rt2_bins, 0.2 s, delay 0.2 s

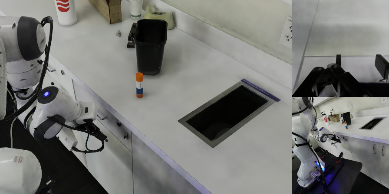R 528 169 -146, 47 -13 -87, 29 96 1, 61. Camera -142 -492 849, 63 41 -66, 55 -84 0

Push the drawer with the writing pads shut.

0 128 129 128 128 128 128 0
